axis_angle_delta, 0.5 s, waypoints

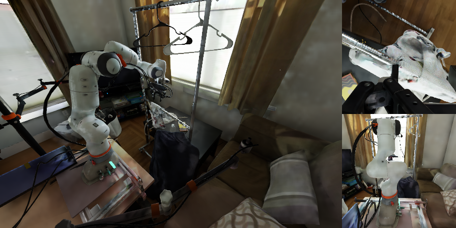R 588 117 522, -12 9 -99, -37 92 13, 64. Camera -76 -652 1068, 61 55 -57, 67 -74 0

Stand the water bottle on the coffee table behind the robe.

position: 11.1 -5.6 -2.9; rotation: -0.67 0.25 0.70 9.7; gripper: 6.4
